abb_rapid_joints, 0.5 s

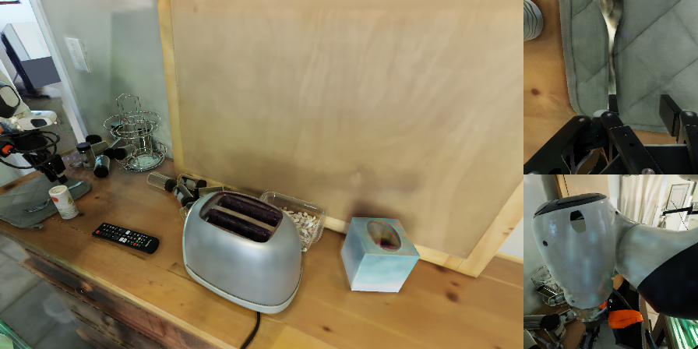R joints 32 4 9 -138 -16 138 47, 387 289 45, 11 -14 -98, -11 98 -16, 43. Camera 86 -562 548, 74 35 -57, 46 -89 5
MoveAbsJ [31.6,3.9,8.8,-138.4,-15.9,138.4,47.1], vmax, fine, tool0;
g_MoveTo 43.0;

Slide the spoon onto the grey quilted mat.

MoveAbsJ [32.4,9.6,8.5,-130.2,-16.6,142.6,54.4], vmax, fine, tool0;
g_MoveTo 42.8;
